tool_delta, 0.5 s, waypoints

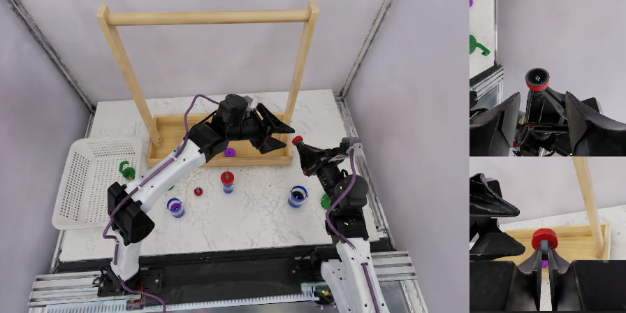R 185 653 409, -33 -12 94, 85 39 35, 7. L 132 638 434, 86 38 33, 32 -92 23, 52. Camera 965, -1 87 50, 100 1 0

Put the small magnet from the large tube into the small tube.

R500499500502503499493 L501494502502499499500
